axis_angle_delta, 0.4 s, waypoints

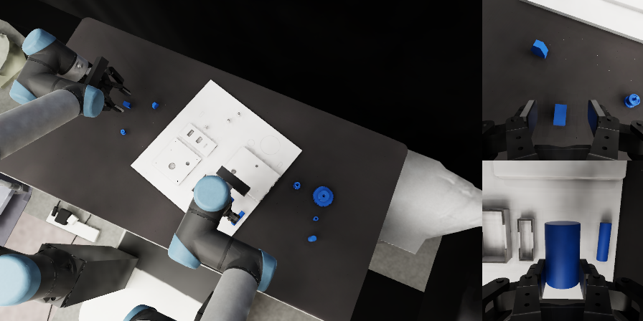R 359 -130 83, 0 0 -100, -27 -96 0, 30. L 555 291 51, 1 -57 -82, -100 -8 5, 48. Camera 269 -231 1130, 22 9 -97, 39 -92 0

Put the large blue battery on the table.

right position: 0.0 0.0 -0.1; rotation: 0.04 1.00 0.00 0.1; gripper: 0.0
left position: -1.5 -9.4 2.1; rotation: -0.23 0.53 0.82 28.6; gripper: 4.8
